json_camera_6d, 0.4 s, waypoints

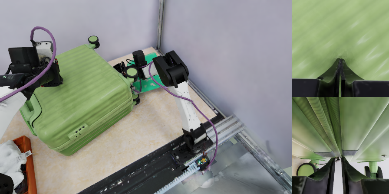R -202 -143 892, -96 27 -11, -8 -61 -79, 12. L -361 -79 663, -7 -32 95, 100 -6 6, 0. Camera 753, 0 -60 -80
{"right": {"position": [-0.202, -0.143, 0.892], "rotation": [0.282, 0.747, -0.602, -0.081, -0.607, -0.791], "gripper": 0.012}, "left": {"position": [-0.361, -0.079, 0.663], "rotation": [-0.037, -0.946, -0.321, 0.997, -0.059, 0.059], "gripper": 0.000}}

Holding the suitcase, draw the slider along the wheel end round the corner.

{"right": {"position": [-0.172, -0.117, 0.860], "rotation": [0.334, 0.778, -0.532, -0.031, -0.555, -0.831], "gripper": 0.005}, "left": {"position": [-0.357, -0.061, 0.670], "rotation": [-0.042, -0.969, -0.243, 0.997, -0.055, 0.047], "gripper": 0.000}}
